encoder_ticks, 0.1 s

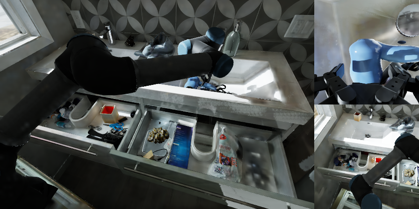R joints -225 -27 38 -99 -74 -35, 743 -464 -54, 17 22 -96, -17 -95 -24, 85. Camera 18 -502 480, 66 25 -71, 29 -95 -6
-515,1737,2483,925,1204,1655,85

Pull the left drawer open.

-530,1699,2423,1023,1202,1639,85
